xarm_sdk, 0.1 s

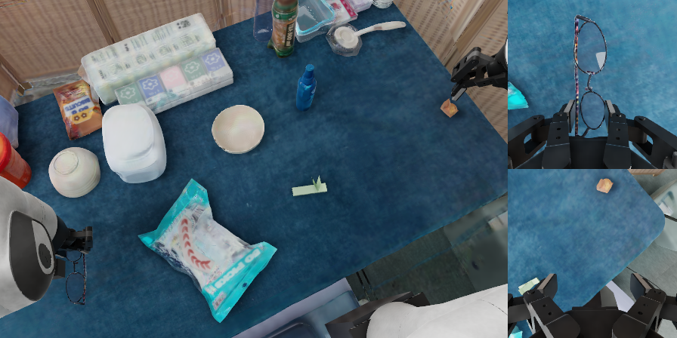R 294 -490 274, 0 0 -100, -70 -71 0, 85. L 410 255 93, 0 0 -100, 26 96 0, 34. Camera 136 4 836, 35 -16 -92, -42 -91 0
right.set_servo_cartesian([294.4, -490.3, 274.4, -179.9, 0.0, -44.7])
right.set_gripper_position(849)
left.set_servo_cartesian([409.9, 254.7, 92.8, 179.9, 0.0, 164.7])
left.set_gripper_position(335)

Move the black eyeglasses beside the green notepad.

left.set_servo_cartesian([412.2, 238.5, 107.5, 179.9, -0.1, 167.2])
left.set_gripper_position(3)
